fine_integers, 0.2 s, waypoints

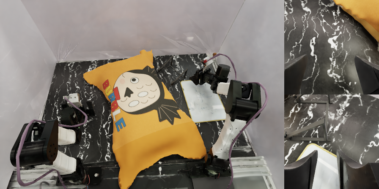R 524 -336 69, 79 51 -33, 54 -84 -2, 38. L 353 322 52, 96 2 -30, 4 -100 7, 89. Camera -102 18 841, 55 -3 -84, -5 -100 0
52427,-33598,6910,-22240,-6374,-15785,3786,35296,32248,5166,25009,1113,18445,8940

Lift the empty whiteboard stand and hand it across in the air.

55481,-31139,4457,-22347,-6154,-15987,3744,35308,32251,5183,25004,1111,18453,8940
